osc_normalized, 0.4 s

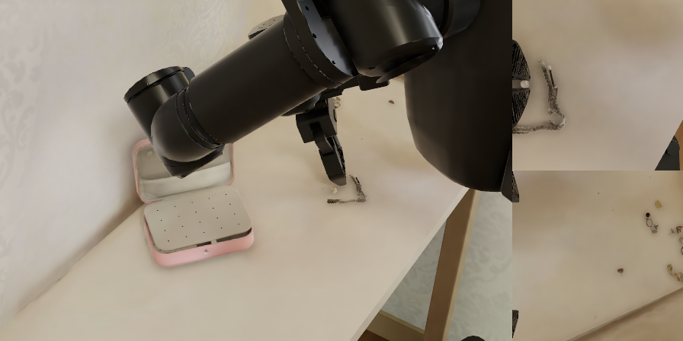R 263 -229 92, 53 9 -84, 15 -99 -1, 92. L 295 3 15, -19 -29 -94, -82 57 0, 6. Camera -561 733 964, 64 -42 -64, -55 -84 0

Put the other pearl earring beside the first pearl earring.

[0.000, 0.000, 0.000, 0.000, 0.000, 0.000, -1.00, -0.007, -0.006, -0.001, 0.000, 0.000, 0.000, 0.60]
